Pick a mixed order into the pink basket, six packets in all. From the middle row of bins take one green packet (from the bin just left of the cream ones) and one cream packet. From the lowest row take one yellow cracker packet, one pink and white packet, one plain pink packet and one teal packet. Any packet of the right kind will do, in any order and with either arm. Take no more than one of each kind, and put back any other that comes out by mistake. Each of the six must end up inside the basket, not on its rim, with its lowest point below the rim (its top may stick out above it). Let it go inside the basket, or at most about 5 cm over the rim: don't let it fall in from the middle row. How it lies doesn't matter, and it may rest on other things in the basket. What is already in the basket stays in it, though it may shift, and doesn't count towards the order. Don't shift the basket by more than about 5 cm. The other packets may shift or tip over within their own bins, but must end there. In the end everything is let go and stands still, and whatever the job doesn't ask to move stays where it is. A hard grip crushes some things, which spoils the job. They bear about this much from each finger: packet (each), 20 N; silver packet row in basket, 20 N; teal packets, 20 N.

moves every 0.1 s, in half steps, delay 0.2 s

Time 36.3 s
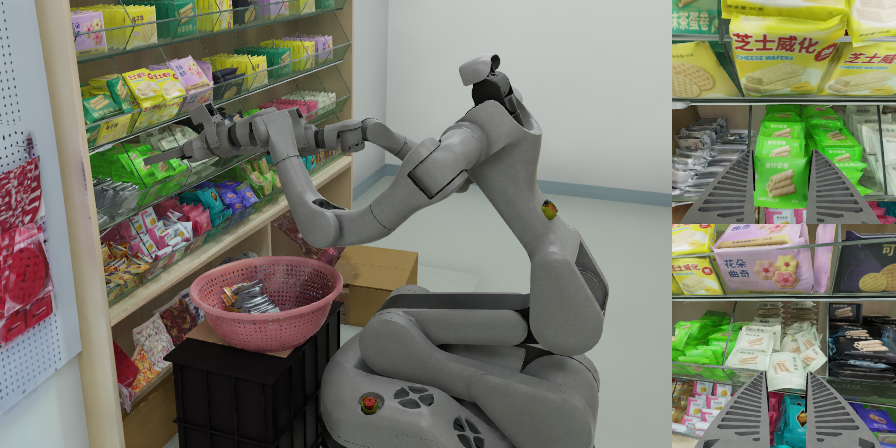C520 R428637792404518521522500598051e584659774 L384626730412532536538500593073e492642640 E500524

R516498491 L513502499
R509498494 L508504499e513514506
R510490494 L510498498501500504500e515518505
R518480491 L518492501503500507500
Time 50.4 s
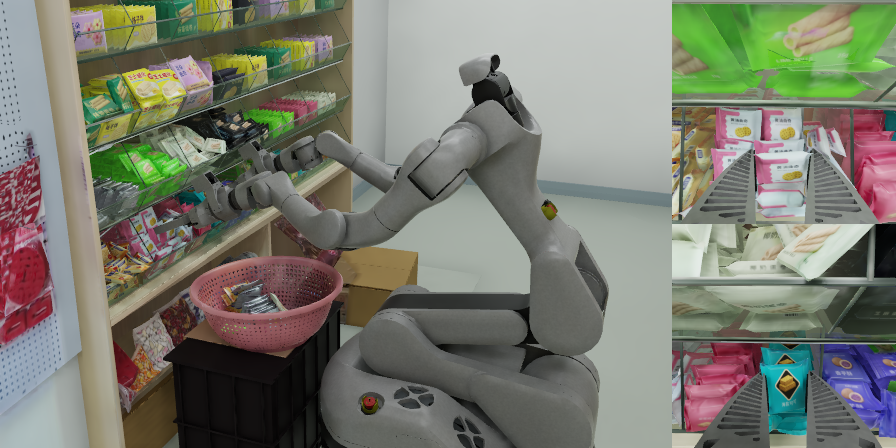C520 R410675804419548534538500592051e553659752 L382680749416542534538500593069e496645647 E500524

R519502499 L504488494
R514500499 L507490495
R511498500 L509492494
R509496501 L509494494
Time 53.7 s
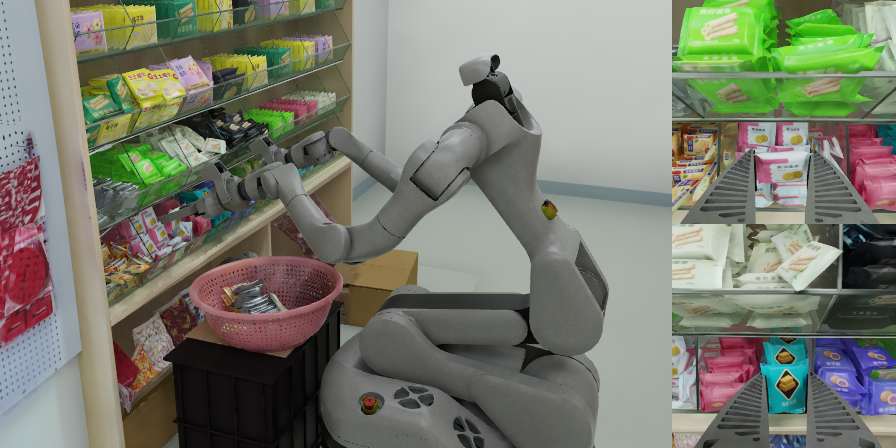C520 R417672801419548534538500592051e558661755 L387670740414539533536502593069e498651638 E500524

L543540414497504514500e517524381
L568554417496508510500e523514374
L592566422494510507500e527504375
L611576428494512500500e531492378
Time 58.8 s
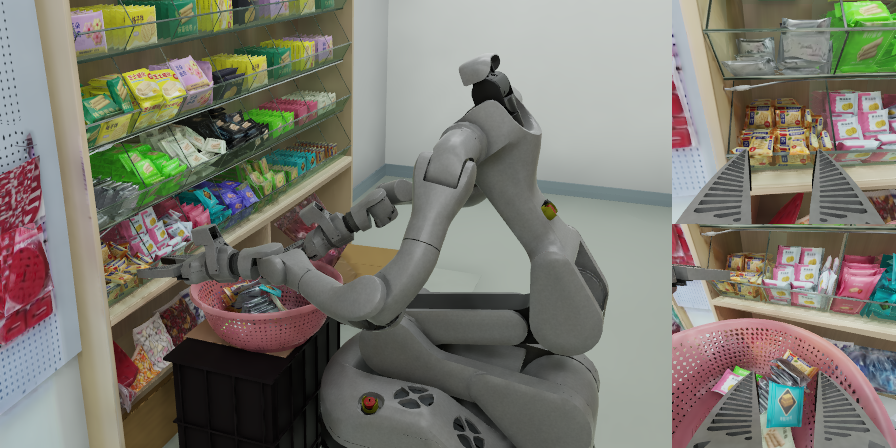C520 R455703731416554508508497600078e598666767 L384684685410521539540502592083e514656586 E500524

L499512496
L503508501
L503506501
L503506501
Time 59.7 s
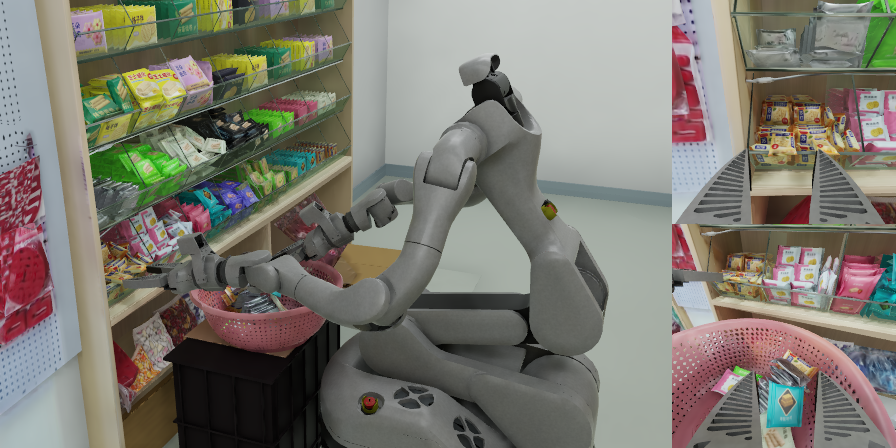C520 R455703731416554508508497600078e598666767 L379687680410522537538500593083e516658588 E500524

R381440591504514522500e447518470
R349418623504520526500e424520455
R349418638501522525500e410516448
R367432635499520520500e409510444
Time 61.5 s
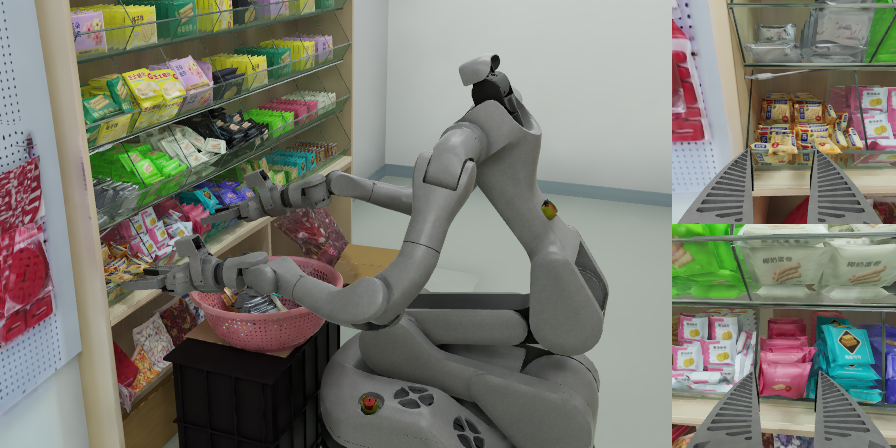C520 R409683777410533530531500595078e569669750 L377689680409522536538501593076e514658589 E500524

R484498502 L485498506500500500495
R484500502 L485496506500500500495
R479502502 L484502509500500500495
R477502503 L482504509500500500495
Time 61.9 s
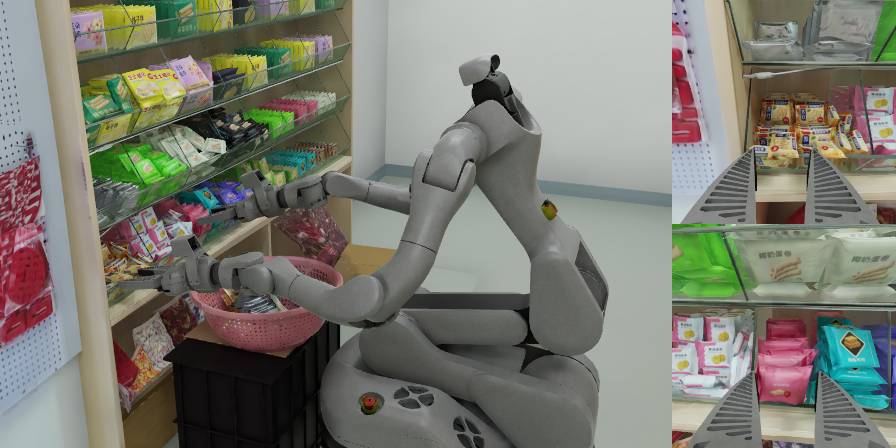C520 R406684778410533530531500595078e566668750 L374689682409522536537500593068e513658592 E500524

R481500501 L484498509503500501495
R486498501 L485496506503500501495
R491498499501500502495 L493498503501500502495
R495496498501500502495 L497494503501500502495
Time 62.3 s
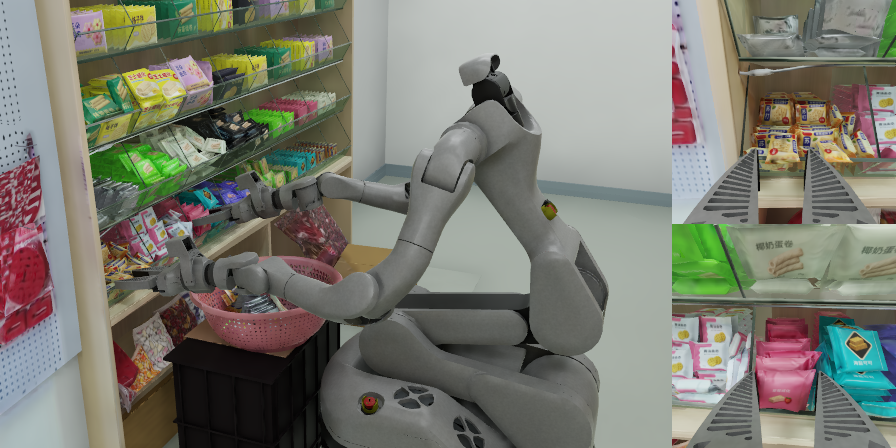C520 R403685779410533530531500595078e563667749 L371690683409522536537500593060e510658594 E500524

R497498497501500502495 L499496503500500500495
R497498499501500502495 L501496502500500500495
R499498496500500500495 L501498502500500500495
R499498498500500500495 L500500500500500500495
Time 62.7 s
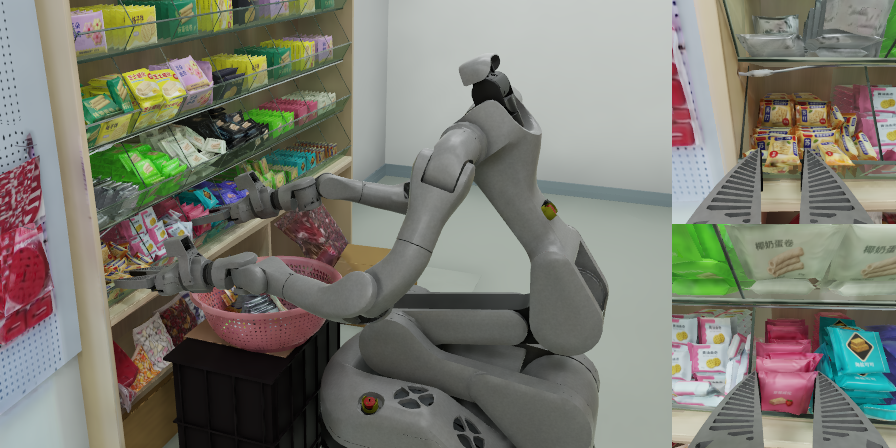C520 R402685780410533530532500595071e563667749 L370690683409522536537500593051e510658595 E500524

R499498498500500500495 L500500500500500500495
R499500498500500500495 L499500498500500500495
R500500500500500500495 L499500498500500500495
R500498500500500500509 L500498500502500499495
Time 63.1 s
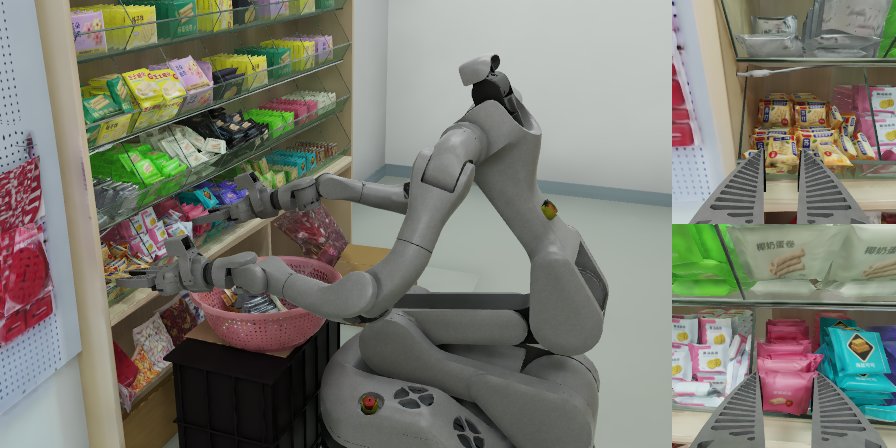C520 R402685779410532530532500595068e563667749 L370690684409522536537501593043e510658595 E500524

L500500500502500499495
L500498500500500500495
L500498500501500502495
L500498500500500500495
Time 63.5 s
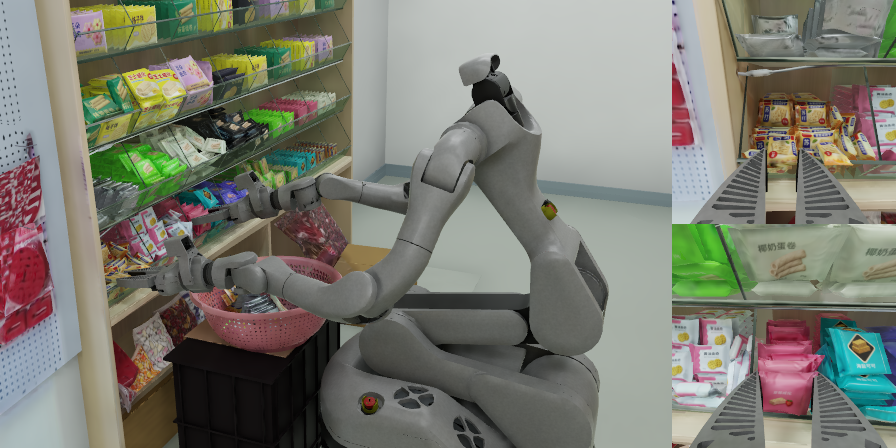C520 R402685779410532530532500595068e563667749 L370690683409522536537500593039e510658595 E500524

L500502500500500500509
R504490500 L504490499
R508480499 L506476498
R507482501 L505482496
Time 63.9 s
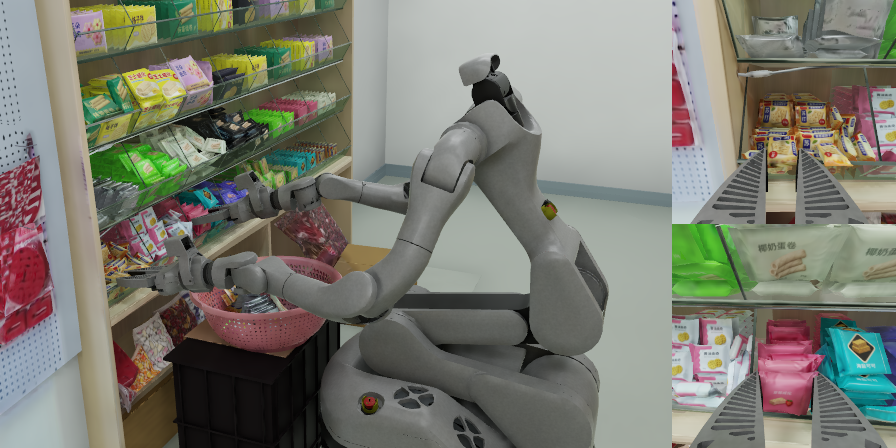C520 R402684779410532530531500595068e563667749 L370689684409521536537500593038e510658594 E500524

R513490499 L512490493
R518492497 L519490488
R520492496 L523488488
R518492497 L523490488
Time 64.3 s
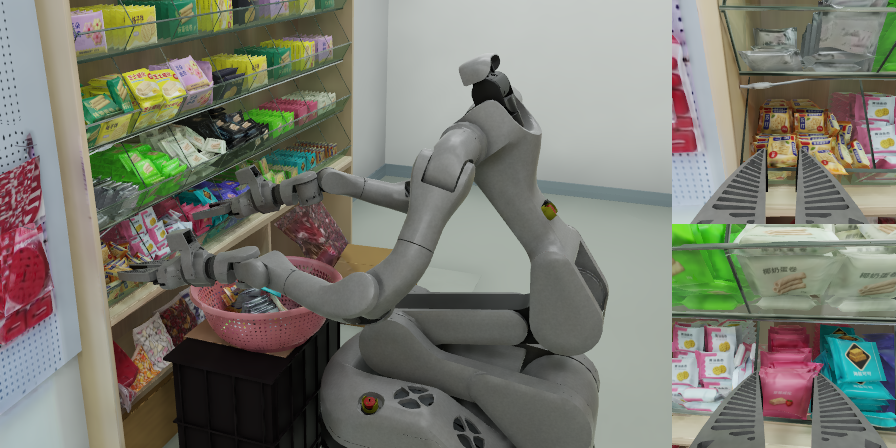C520 R403680778410532530531500595068e563667750 L372685683409521537537500593038e511657592 E500524

R518492497 L523490488
R520490496 L522488489
R522488496 L522486491
R521488494 L522484491
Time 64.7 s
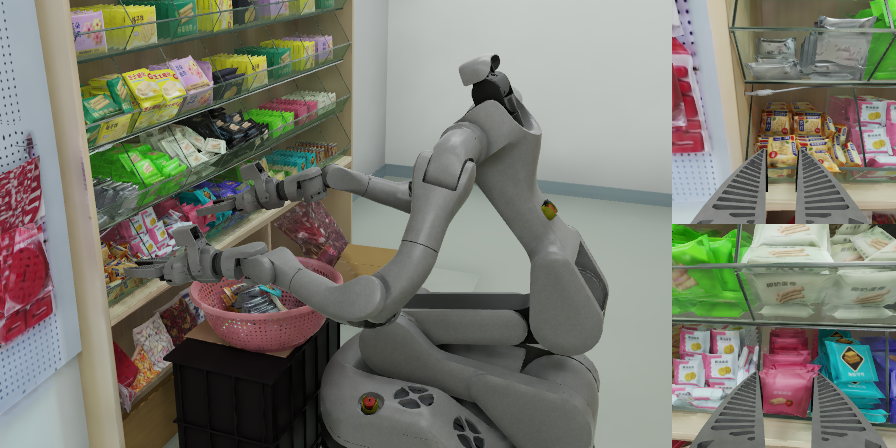C520 R407677777410532530531500595068e565667751 L377682681409521536537500593038e514657588 E500524

R521488494 L520484490
R516494498 L514490492
R509502501 L507498495
R503506503 L501504497
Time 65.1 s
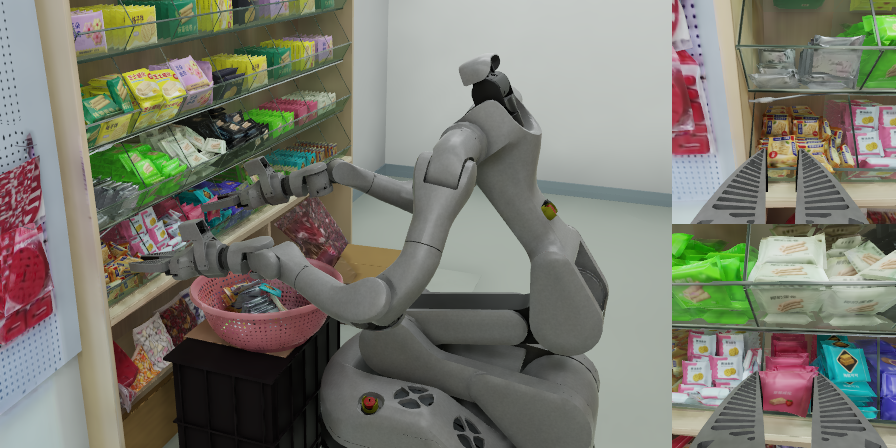C520 R410673775410532530531500595068e567668751 L380678679409521537537500593038e516657585 E500524

R503506503
R503506503
R503506503
hold
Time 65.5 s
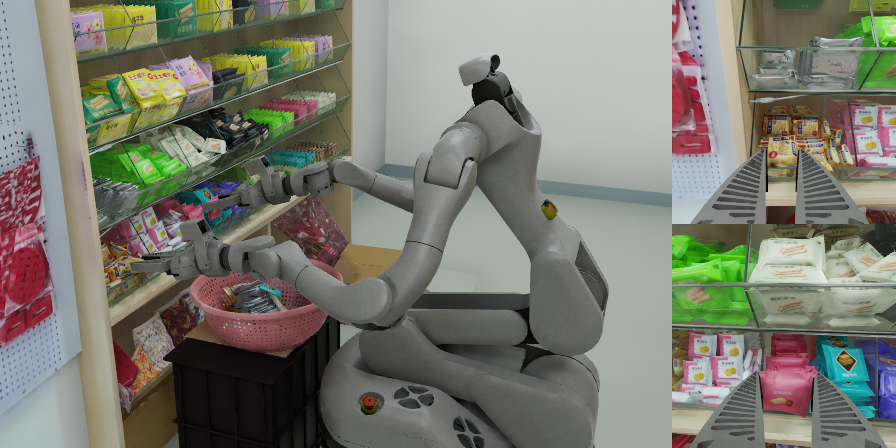C520 R411673775410532530531500595068e568668751 L381678679409521537537500593038e516657585 E500524

hold
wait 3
R507500491501498502500e509502507
R528504463504494500500e537506522
R560520420506488500500e569508539
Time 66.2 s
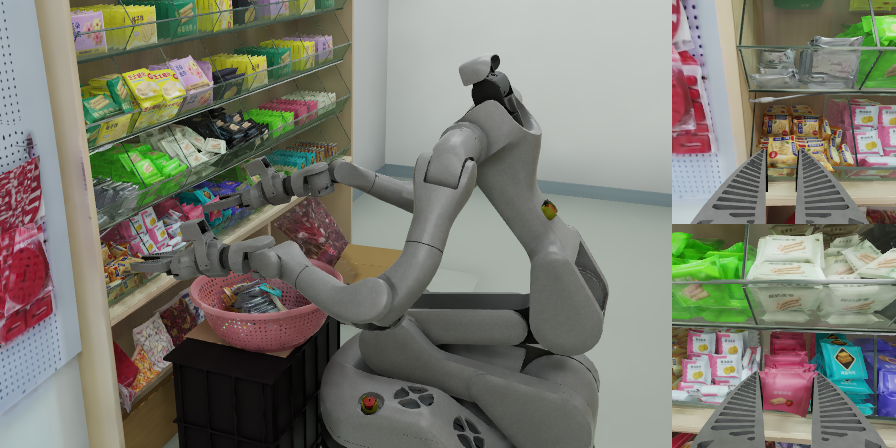C520 R411673775410532530531500595068e570669752 L381678679409521536537500593038e516657585 E500524

R595544387504484499500e599504553
R630574368499482492500e616494559
R657594364493482483500e619482560
R667600375489484478500e610472555
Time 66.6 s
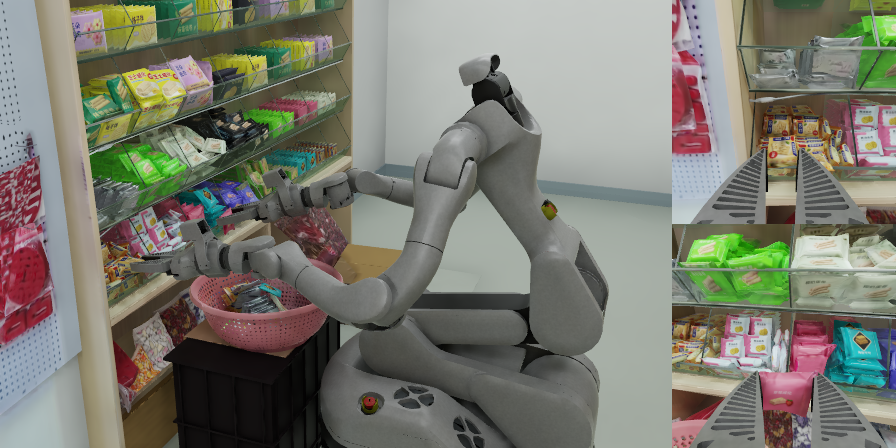C520 R426680756408533522522498597068e583669759 L381678679409521536537500593038e516657585 E500524

R651586403489488478500e589470544
R601556445493492483500e556476527
R541522479498498494500e522488513
R511506496
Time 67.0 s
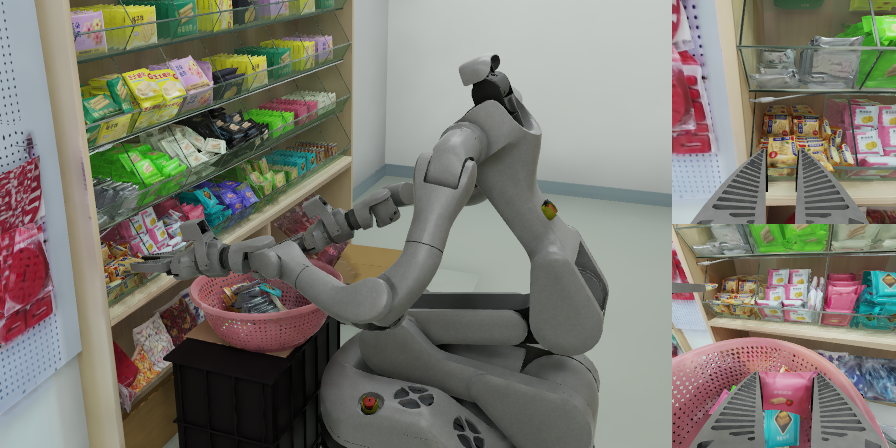C520 R456698733412547509512503599068e602665769 L381678679409521536537500593038e516657585 E500524

hold
R496494501
R496494500
R497494499
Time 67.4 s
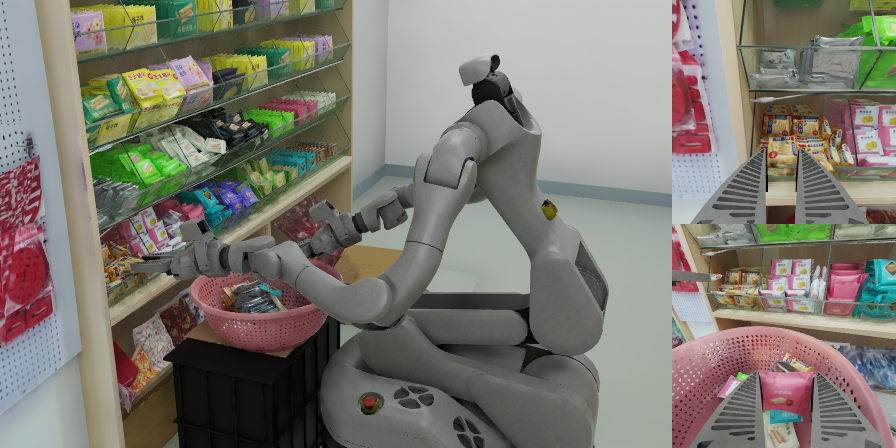C520 R459700731413549509512503599068e605664770 L381678679409521536537500593038e516657585 E500524

R497496499
hold
L514500509498502501500e500496496
L555504536496508500500e501488482
L612520569493516499500e502476467
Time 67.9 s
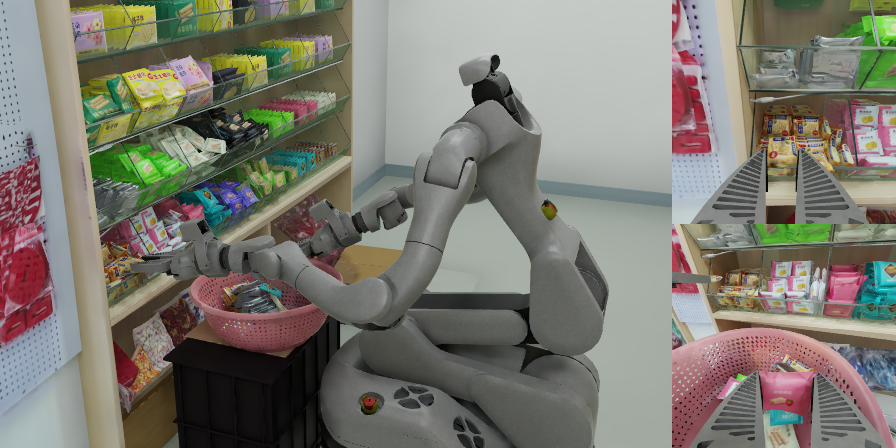C520 R459700731413548509512503599068e605664770 L381678679409521536537500593038e516656584 E500524

L661542580491522493500e504464455
L697566568490522487500e504456451
L716584545489522478500e506452450
L711588517490518474500e506452455
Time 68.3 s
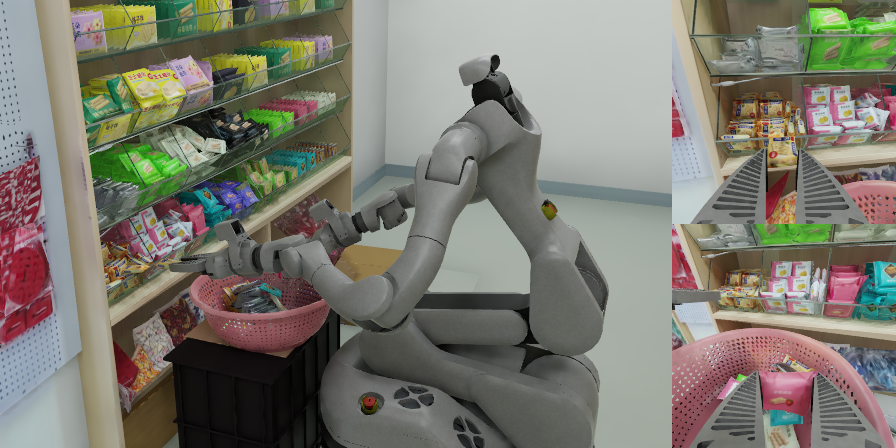C520 R459699731413548509512503599068e605664770 L407686692415528545547503588038e517651578 E500524

L676574494490512476500e506460465
L610544488494506485500e502474478
L543514496498504494500e501488491
L509498501
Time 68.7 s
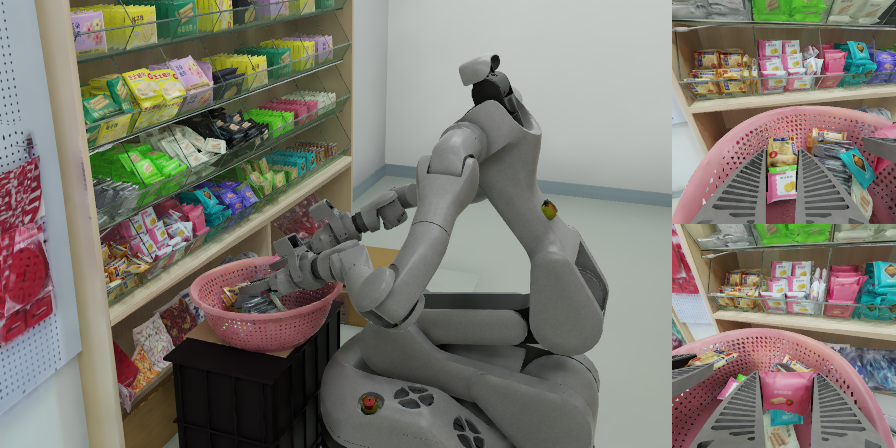C520 R459699731413548509512503599068e605664770 L445703696426545551557500582038e518644570 E500524

L503498503
L504500505
L504498505
L503498503
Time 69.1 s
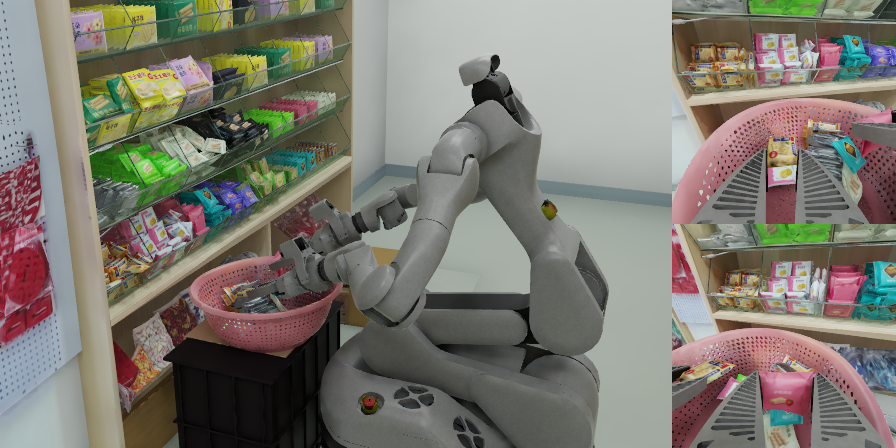C520 R459699731413548509512503599068e605664770 L448704695428546551558500582038e518642569 E500524

L503498503
hold
hold
R500498500499500498522 L500498500500500500522
R500498500499500498522 L500498500500500500522
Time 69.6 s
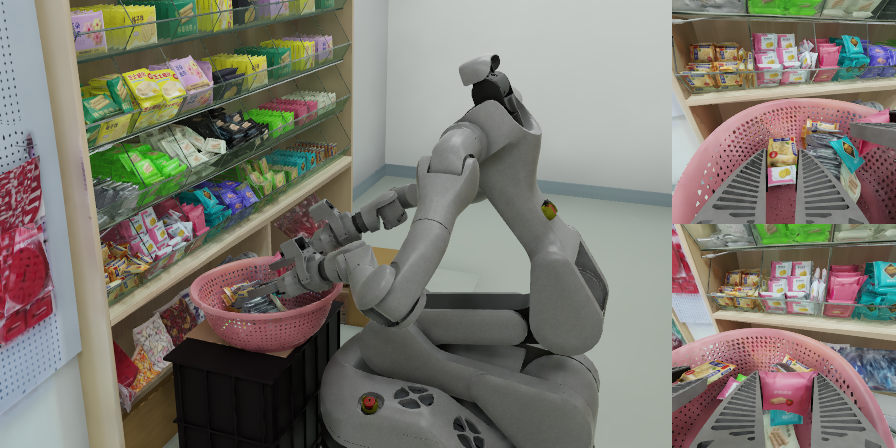C520 R459699731413548509512503599068e604664770 L448704695428546551558500582038e518642569 E500524

R501492502500500500512 L499492498500500500512
R501486502 L499488498
R505482507e510506492 L496480491e510496492
R509476512e512504493 L495476487e510492487
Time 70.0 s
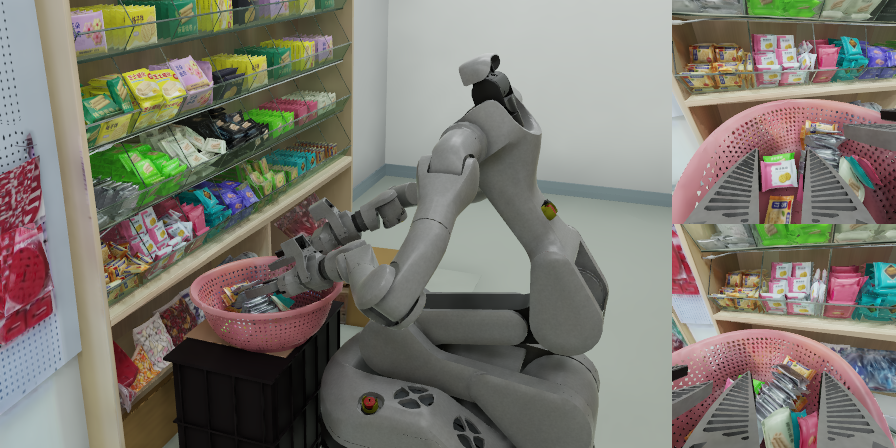C520 R459698731413548509512504599088e604664770 L449703695428546552558499581059e518641569 E500524

R518486501 L507484486
R517484504 L505480485
R514482509 L500476483
R514480509e512500497 L498476484
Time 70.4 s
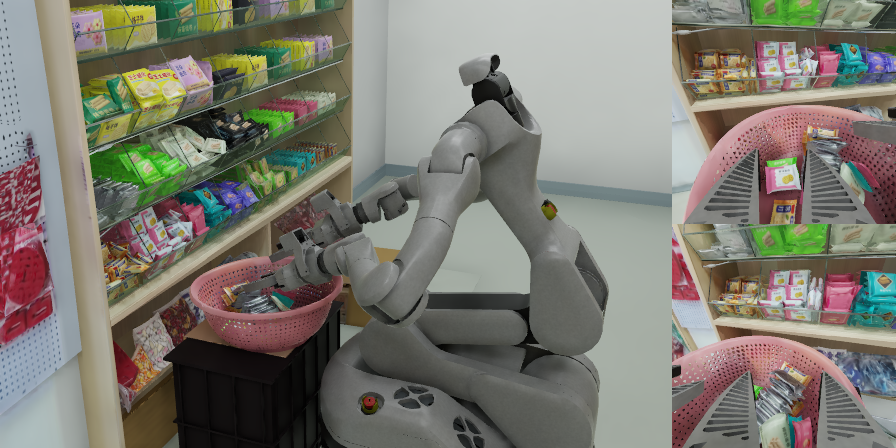C520 R460693733412548509512504599088e605664770 L448697693428546552558499581059e519639566 E500524

R513484510e512504493 L497480486e509490490
R516492502 L497480486e513490488
R515488505 L507488484
R515484511 L503484481
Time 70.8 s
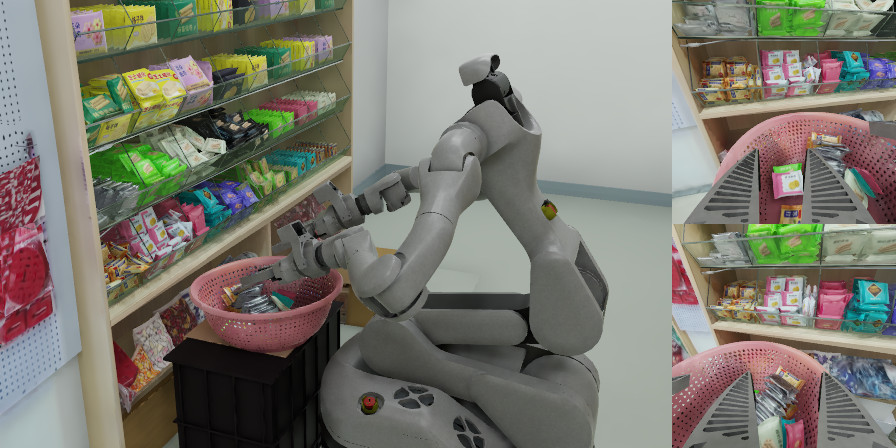C520 R461688736412547509512504599088e607663771 L447692690427545551558500582059e519633564 E500524

R517484515 L500480483
R517484515e513498499 L500480483e516484485
R514482514e513502495 L497478482e522490485
R519490503 L510494481
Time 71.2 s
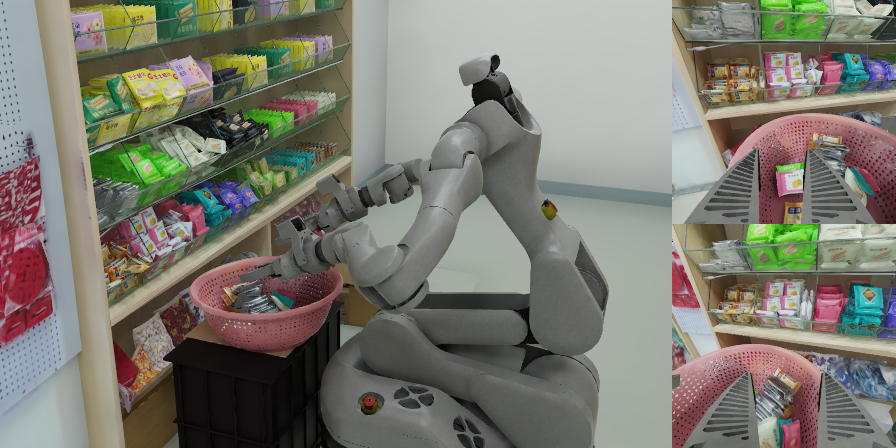C520 R463683739412547509512504599088e608660773 L446687687427545552558500582059e520628561 E500524

R514492503 L508498488
R509502501 L505500496e511506496
R506504498 Le512516497
R503504497 L504504499
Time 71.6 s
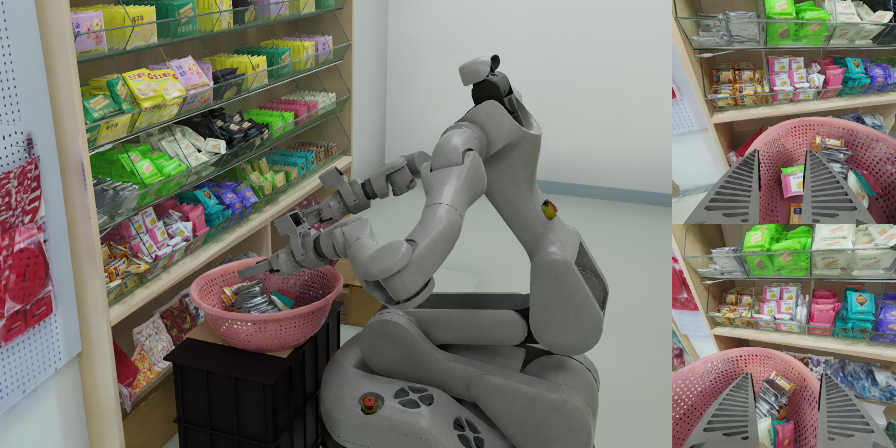C520 R465680741413548509512504599088e610660774 L446684684428546551558500582059e523625559 E500524

R503504497e501506493
R503504497
R504504499
hold
